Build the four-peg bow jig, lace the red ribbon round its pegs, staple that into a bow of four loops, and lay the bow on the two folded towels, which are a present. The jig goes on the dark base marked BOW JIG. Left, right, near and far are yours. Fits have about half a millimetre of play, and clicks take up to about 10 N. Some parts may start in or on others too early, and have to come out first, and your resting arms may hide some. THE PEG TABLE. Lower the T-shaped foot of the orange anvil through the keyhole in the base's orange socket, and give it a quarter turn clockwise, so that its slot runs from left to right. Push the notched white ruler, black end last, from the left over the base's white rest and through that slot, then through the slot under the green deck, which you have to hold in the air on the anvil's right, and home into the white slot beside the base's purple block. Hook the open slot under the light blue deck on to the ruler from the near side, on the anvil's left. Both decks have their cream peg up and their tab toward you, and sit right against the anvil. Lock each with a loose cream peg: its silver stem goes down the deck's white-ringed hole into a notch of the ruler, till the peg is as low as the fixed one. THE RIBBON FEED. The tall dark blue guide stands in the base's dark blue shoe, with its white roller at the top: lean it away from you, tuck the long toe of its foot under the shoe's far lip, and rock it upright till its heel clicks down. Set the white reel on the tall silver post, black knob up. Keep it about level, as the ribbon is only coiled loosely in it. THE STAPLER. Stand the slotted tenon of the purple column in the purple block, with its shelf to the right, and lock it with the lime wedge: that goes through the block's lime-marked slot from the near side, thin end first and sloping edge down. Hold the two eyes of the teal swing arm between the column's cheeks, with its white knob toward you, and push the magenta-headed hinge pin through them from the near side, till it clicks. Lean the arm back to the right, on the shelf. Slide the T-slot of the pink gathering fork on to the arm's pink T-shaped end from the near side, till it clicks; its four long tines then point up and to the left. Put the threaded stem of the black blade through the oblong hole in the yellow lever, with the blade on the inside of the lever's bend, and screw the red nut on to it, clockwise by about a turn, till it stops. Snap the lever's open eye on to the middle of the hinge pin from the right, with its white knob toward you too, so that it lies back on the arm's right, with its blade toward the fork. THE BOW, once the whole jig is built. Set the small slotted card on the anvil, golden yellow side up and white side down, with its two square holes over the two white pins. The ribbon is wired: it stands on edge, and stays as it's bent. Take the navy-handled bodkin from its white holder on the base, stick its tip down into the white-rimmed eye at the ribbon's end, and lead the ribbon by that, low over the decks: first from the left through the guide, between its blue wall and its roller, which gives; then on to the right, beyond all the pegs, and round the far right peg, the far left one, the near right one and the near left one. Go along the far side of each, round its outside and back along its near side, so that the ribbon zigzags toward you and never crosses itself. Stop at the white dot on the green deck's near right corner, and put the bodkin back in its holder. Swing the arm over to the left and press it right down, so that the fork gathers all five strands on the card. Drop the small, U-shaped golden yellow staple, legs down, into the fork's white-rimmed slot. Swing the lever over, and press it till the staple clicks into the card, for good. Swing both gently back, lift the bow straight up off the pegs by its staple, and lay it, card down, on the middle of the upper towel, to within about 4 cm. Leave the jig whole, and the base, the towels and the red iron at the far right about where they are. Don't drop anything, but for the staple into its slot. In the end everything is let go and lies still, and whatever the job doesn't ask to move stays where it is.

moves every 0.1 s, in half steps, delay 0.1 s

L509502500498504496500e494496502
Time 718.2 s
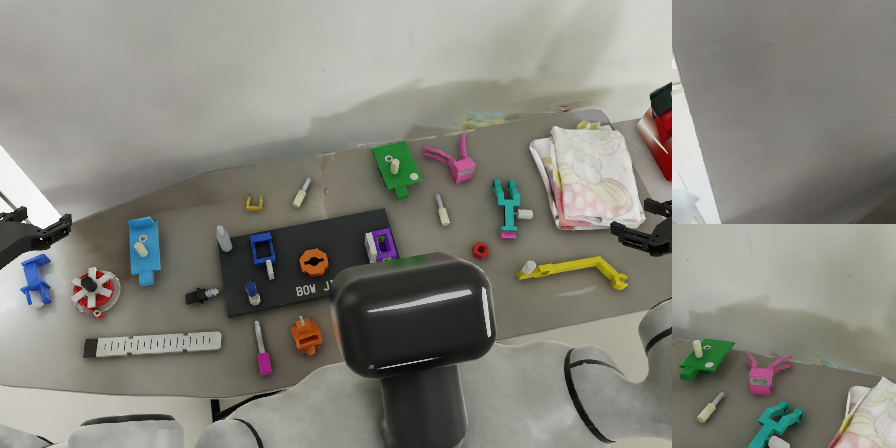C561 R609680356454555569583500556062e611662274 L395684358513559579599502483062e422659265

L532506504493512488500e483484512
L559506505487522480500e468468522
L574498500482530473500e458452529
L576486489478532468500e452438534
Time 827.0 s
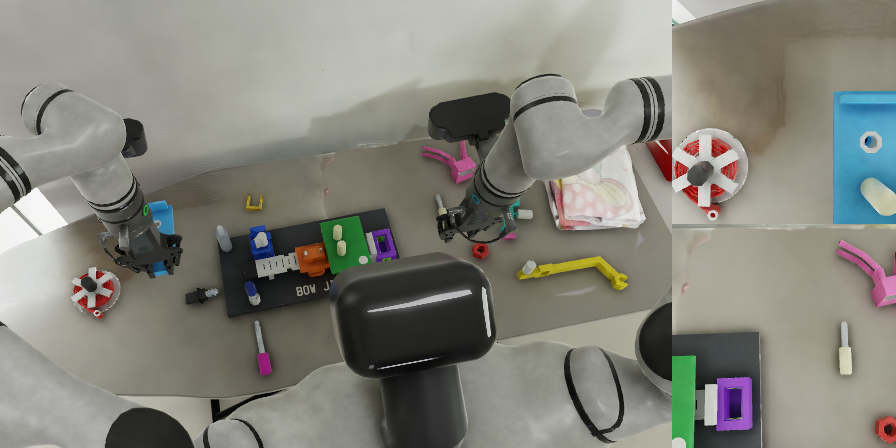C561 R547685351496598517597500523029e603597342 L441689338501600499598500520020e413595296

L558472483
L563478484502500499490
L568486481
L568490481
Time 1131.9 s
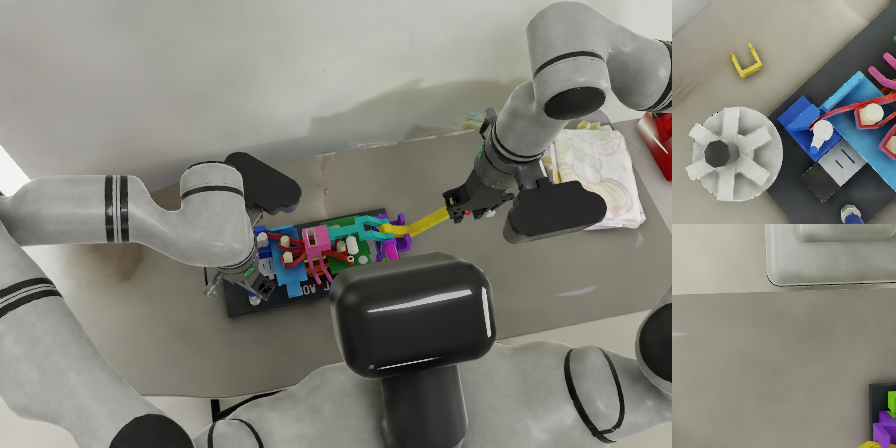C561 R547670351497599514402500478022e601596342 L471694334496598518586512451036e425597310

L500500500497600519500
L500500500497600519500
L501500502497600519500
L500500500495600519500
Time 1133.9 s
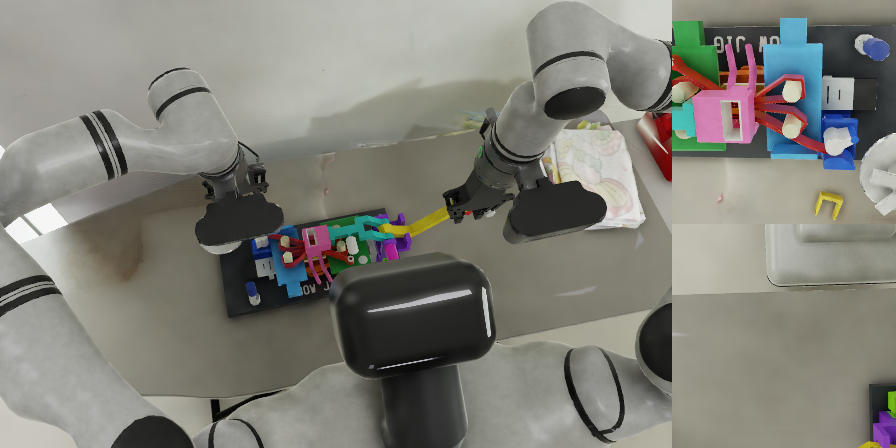C561 R547670351497599514402500478022e601596342 L468683366498595531402505479036e426594310

L501522528502518504500
L502524519501512502500
L500526515501512502500
L497524514501510502500
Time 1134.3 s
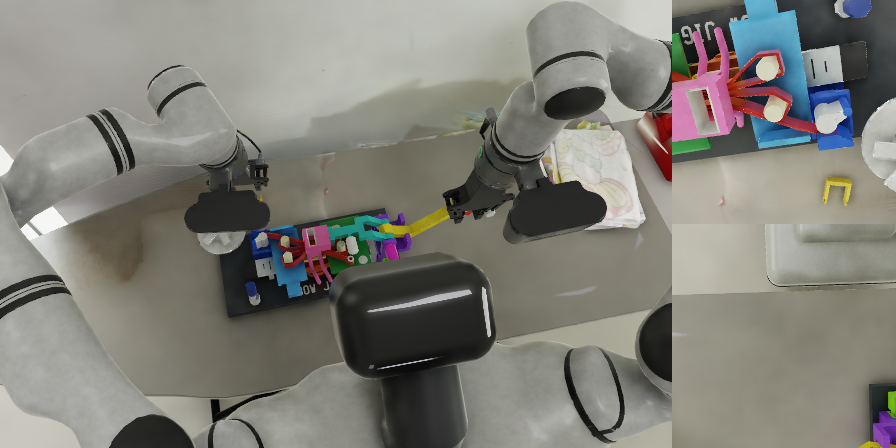C561 R547670351497599514402500478022e601596342 L467687374500594533400502495036e427598312

L500520511501508502500
L500516509501506502500
L501516508
L500514509500504500500
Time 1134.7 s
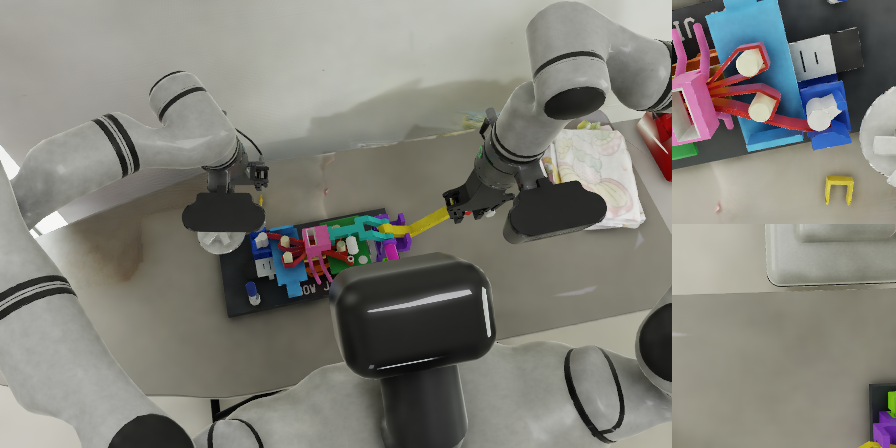C561 R547670351497599514402500478022e601596342 L467691376501594534400501501036e427601313

L501514506500506500500
L499514507501506502500
L500510504
L500506500
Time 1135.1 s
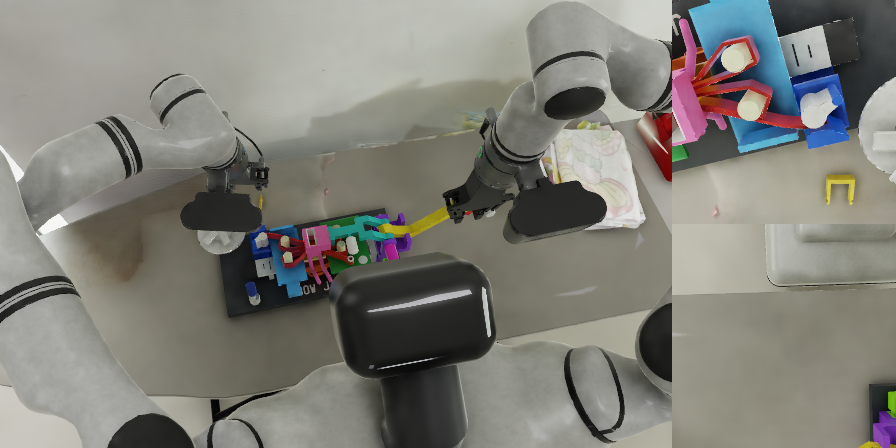C561 R547670351497599514402500478022e601596342 L467693378502594535400500504036e428603313

hold
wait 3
L500532500
L501558497
L501566493
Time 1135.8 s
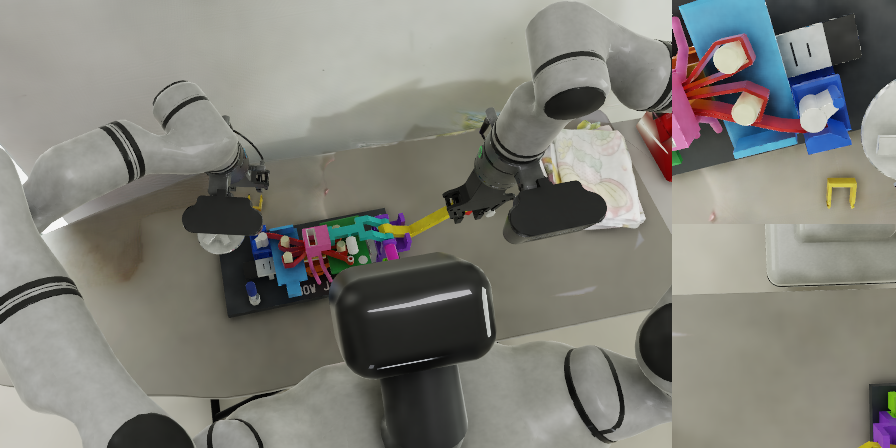C561 R547670351497599514402500478022e601596342 L466697378501594535400500505036e428605314

L504550498
L503540503
L502532506
L502528506
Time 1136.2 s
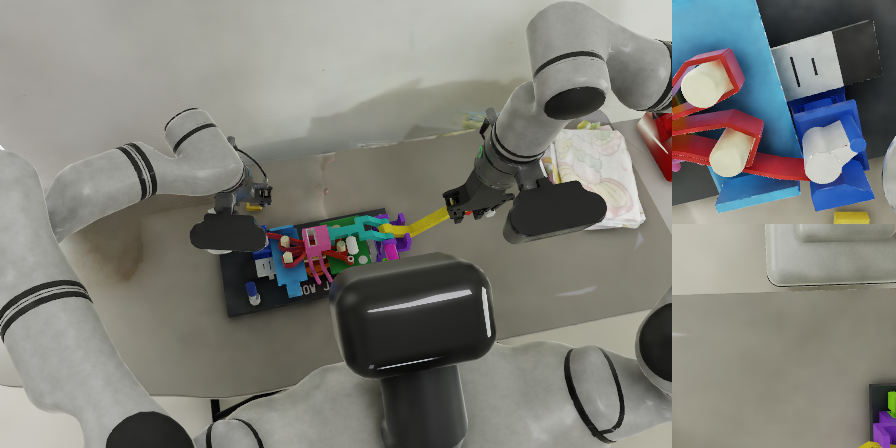C561 R547670351497599514402500478022e601596342 L467707378501594535400500505036e429611315

L502518504
L501514502
L500514504
L500516504
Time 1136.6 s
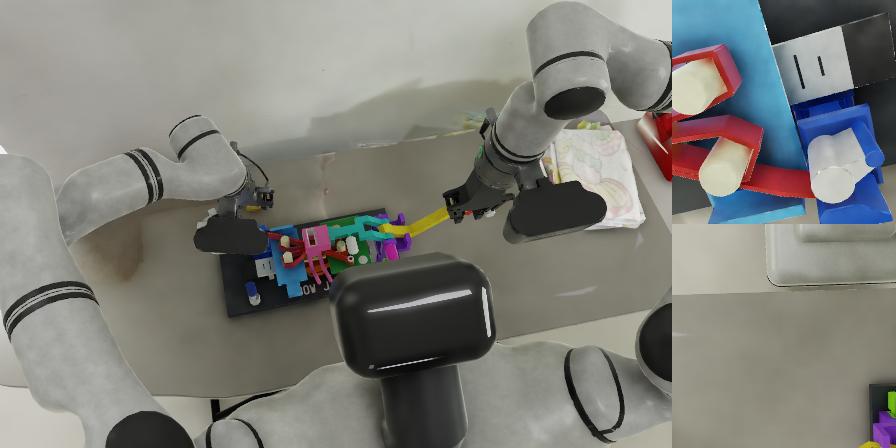C561 R547670351497599514402500478022e601596342 L467711379502594535400500505036e430613315

L502514504
L502514504
L500514504
L501508502
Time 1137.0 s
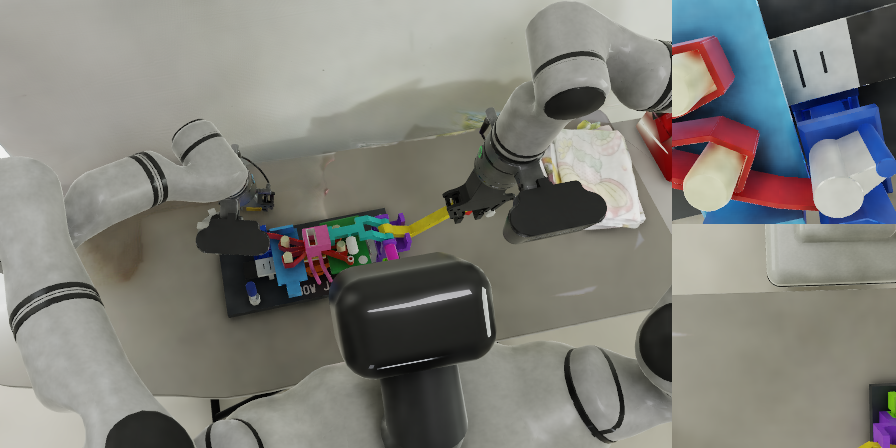C561 R547670351497599514402500478022e601596342 L467713380501594535400500505036e430615316

hold
L501500502500500500463
L501500502500500500463
L500500500500500500476
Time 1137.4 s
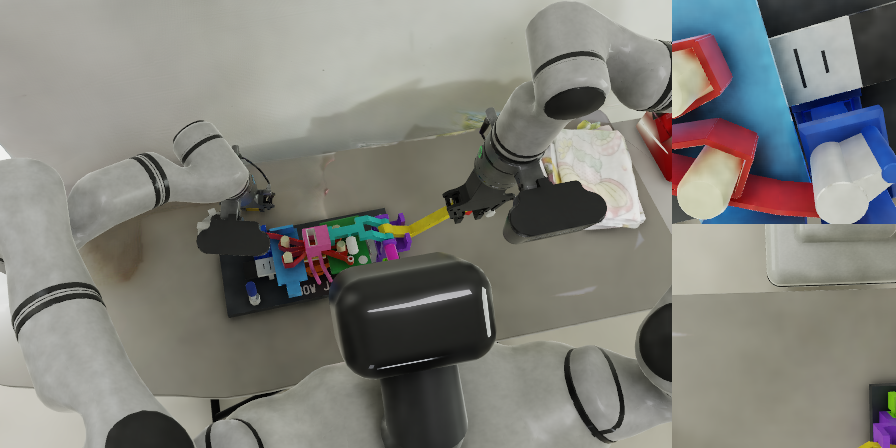C561 R547670351497599514402500478022e601596342 L467714380501594535400500505024e431616316

L500500500499500498476
L500500500499500498476
hold
hold
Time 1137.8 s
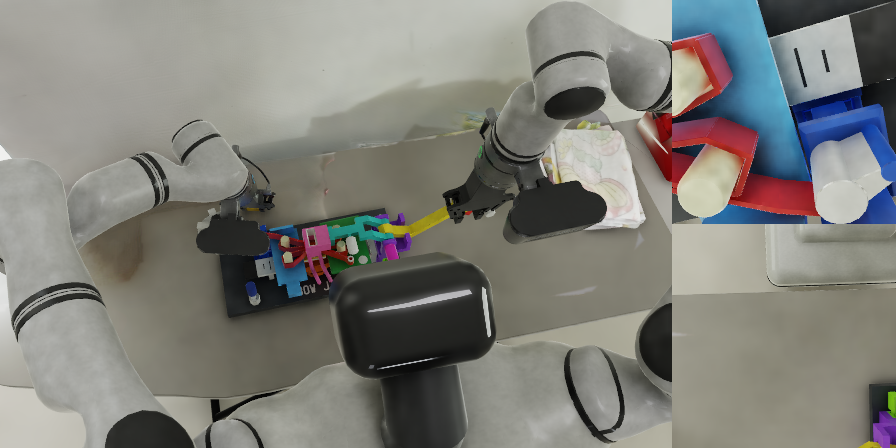C561 R547670351497599514402500478022e601596342 L467714380502594534400500505024e431616316

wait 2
L500472500
L502442499
L512414493498502486490
L518406481497500473490
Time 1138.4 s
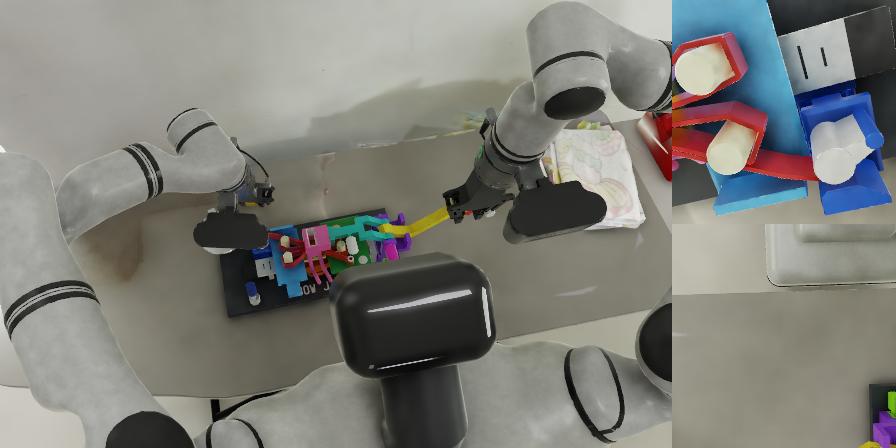C561 R547670351497599514402500478022e601596342 L468707379505594533400503505024e429612314

L513418475495496467490
L516436471494496466490
L520448470493496464490
L523452468493498464490
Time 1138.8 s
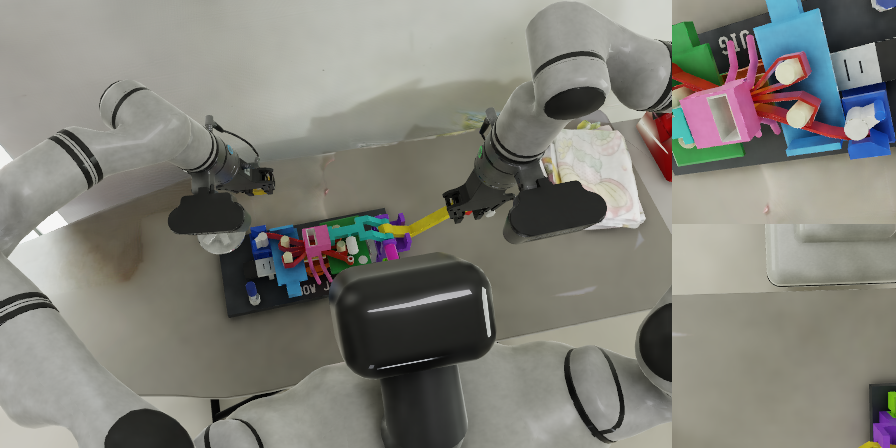C561 R547670351497599514402500478022e601596342 L474691374527591530404527504024e419607307

L522458466490498463490
L522464466490498463490
L523470468492496462490
L525472467492496462490
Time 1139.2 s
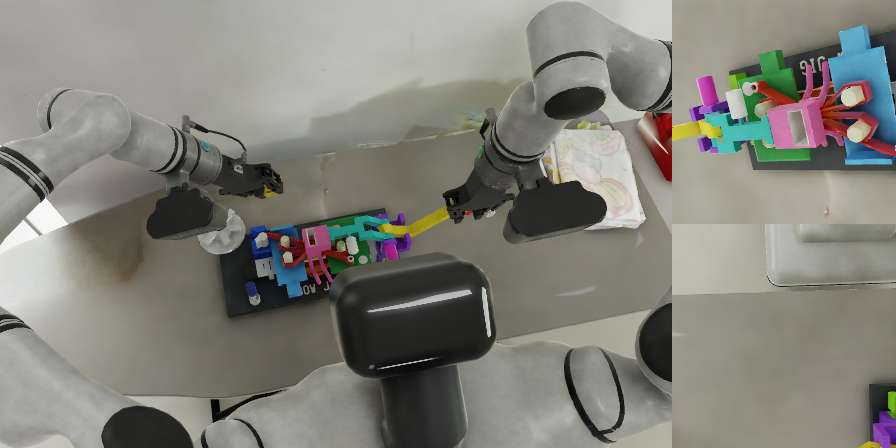C561 R547670351497599514402500478022e601596342 L479682368551582526415552502024e413611299

L525476467490498463490
L529478466490498463490
L531484465492498462490
L531488465492498462490
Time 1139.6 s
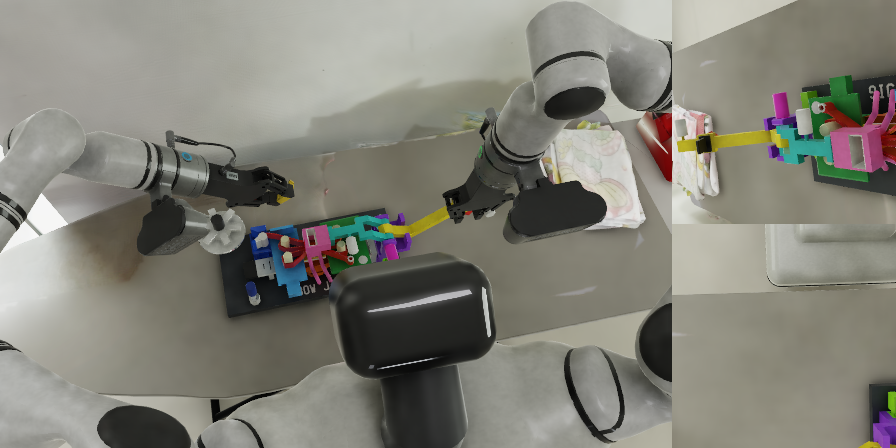C561 R547670351497599514402500478022e601596342 L484677362568569523429571498024e409617293

L530494468490498461490
L531496467491500460490
L528508470492500466490
L525518476493500475490
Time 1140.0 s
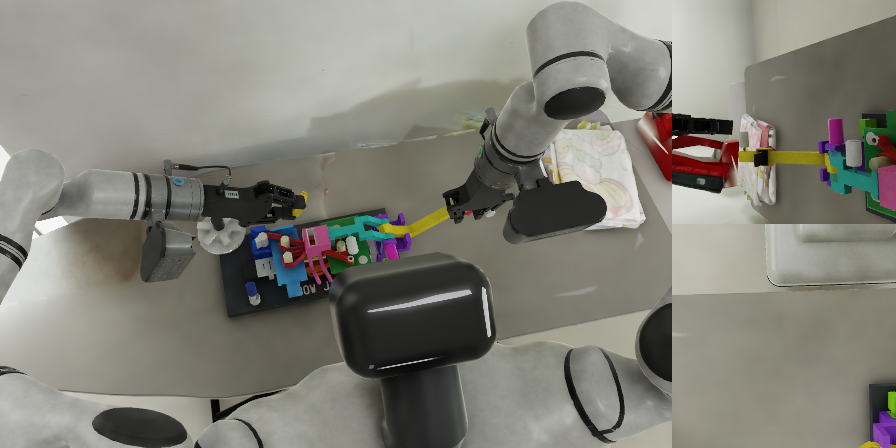C561 R547670351497599514402500478022e601596342 L490675355586547521453588493024e409630286

L519516483496500480490
L516512487497500482490
L512506493497500488490
L507502495459484485490
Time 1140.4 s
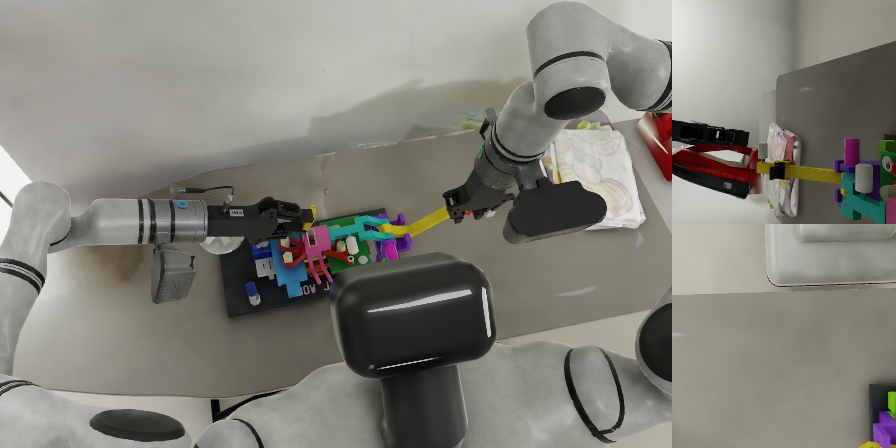C561 R547670351497599514402500478022e601596342 L493678352591536520465593490024e411638284

L504498498420468480490
L499498503407464482490
L499498503409464481490
L499496503409464481490
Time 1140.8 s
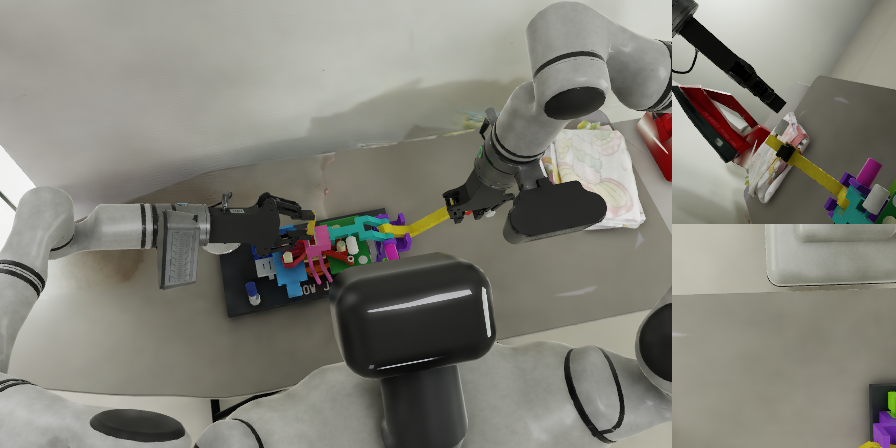C561 R547670351497599514402500478022e601596342 L494679351592535520486574434024e410636284

L500498500409466481490
L502496504409466481490
L500498504409464481490
L500502504450480489490
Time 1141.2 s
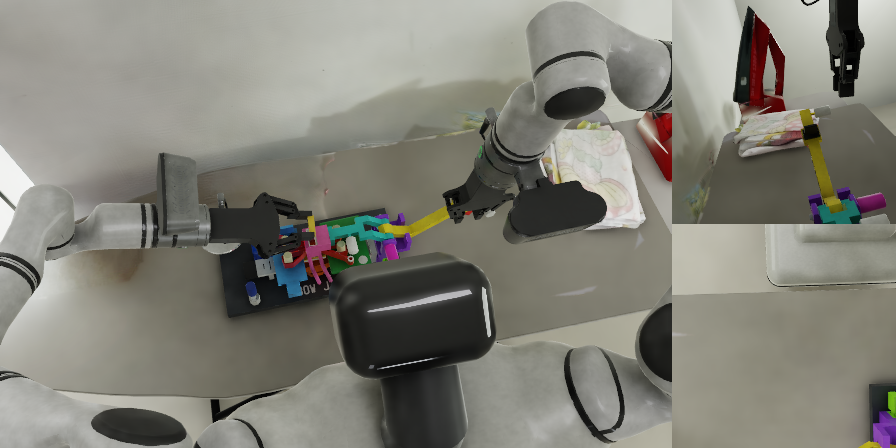C561 R547670351497599514402500478022e601596342 L494679351592535519512521403024e409632285

L501508502490496498490
L502512499
L501516497
L501516497
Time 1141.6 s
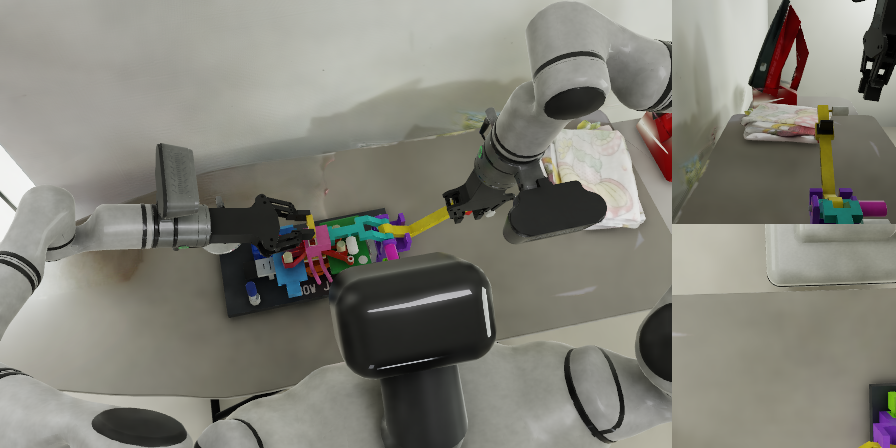C561 R547670351497599514402500478022e601596342 L493680352591535520522499402024e409631286

L503508497
L504502498
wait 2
L501502497
hold
L501508497
L501514497
